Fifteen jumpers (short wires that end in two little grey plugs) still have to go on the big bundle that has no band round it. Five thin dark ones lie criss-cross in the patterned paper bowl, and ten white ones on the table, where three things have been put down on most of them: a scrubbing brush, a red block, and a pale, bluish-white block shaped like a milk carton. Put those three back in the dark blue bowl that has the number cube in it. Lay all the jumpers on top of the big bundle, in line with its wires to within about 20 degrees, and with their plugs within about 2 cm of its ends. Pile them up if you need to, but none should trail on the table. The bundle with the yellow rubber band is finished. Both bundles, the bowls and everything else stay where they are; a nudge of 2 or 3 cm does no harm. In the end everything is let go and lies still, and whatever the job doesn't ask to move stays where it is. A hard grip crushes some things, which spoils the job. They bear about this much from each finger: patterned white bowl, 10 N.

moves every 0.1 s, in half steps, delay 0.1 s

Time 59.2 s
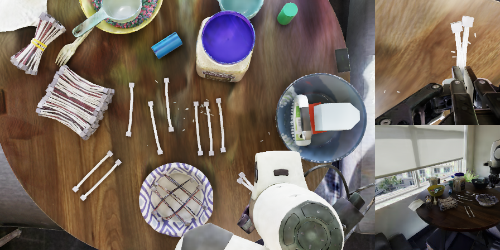C587 R532696226500600499433500426008e494598117

R498492500
R500496498
hold
hold
hold
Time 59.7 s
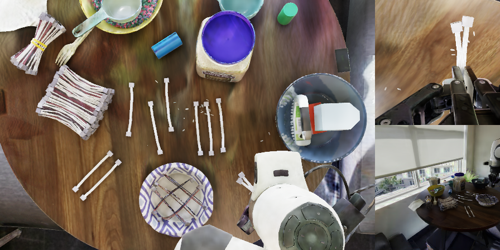C587 R531695226501600499433500425008e494598116

hold
R475502514500500500492
R449500529500498500492
R427500543500496500492
R415498552500494500492
R414500558500494502492
R420502558
R424504561500496502492
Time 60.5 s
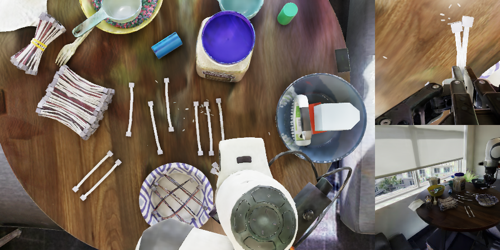C587 R517694232501600500436500423008e492598118

R423504563500496502492
R423504563498494502492
R421504565
R419504564498494500492
R421506565
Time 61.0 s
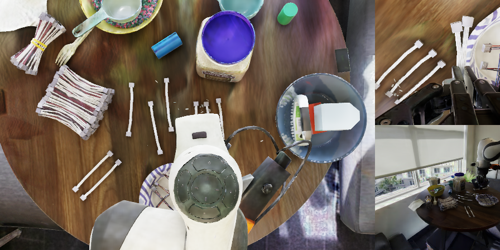C587 R502693241500600500439500421008e490600124

R421506565498494500492
R421506565
R423506565498496500492
R423506567500496500492
R421506569500494500492
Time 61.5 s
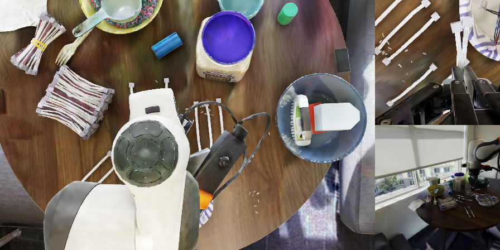C587 R486692250500600500442500418008e489603131

R423506567
R421506567498494500492
R421506569
R421508569498494500492
R419508570
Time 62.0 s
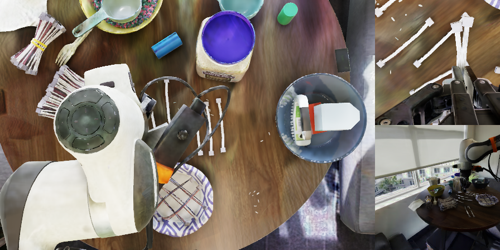C587 R472691258500600501446501416008e486607139

R419508570498494500492
R419508570
R417510572498494502492
R419512570
R425514569500496502492
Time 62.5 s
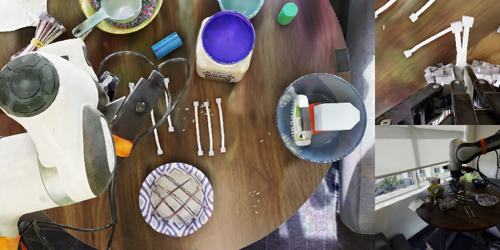C587 R456690267500600500450500414008e481615150

R442514559
R455526550
R466532541
R474538536
R477536530
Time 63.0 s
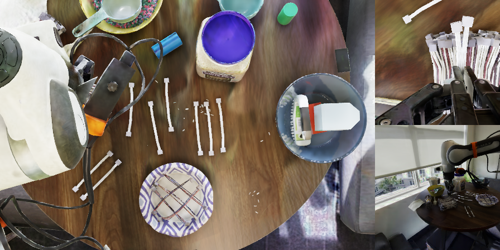C587 R446692274500600500451500413008e478622157

R479534526
R482530522
R484526521
R484526521
R484526519
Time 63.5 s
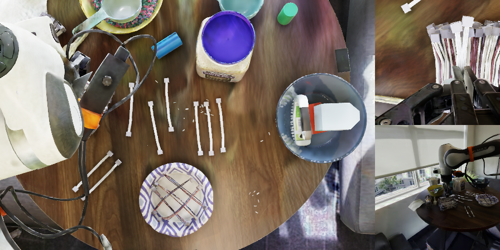C587 R443696276500600500451500413008e476626161

R486524517
R490520515
R493516513
R495514512
R497512510
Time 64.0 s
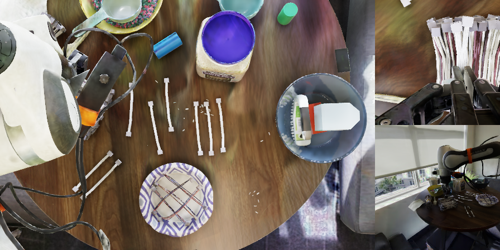C587 R441698278500600500451500413008e475628162

R497512510
R495512508
R495510508
R498506504
hold
